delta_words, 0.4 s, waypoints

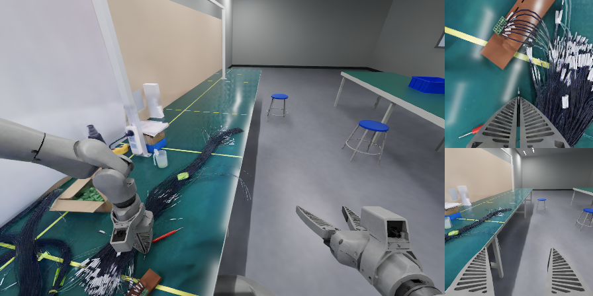R 273 411 333, -2 37 93, 100 3 1, 119. L -272 623 346, 0 100 0, -99 0 -12, 2. Base. Camera 639, 0 53 85, 100 1 0

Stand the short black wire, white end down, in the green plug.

R right 0 tipaway 0 L right 1 up 18 near 16 ccw 5 close 1 B500500500
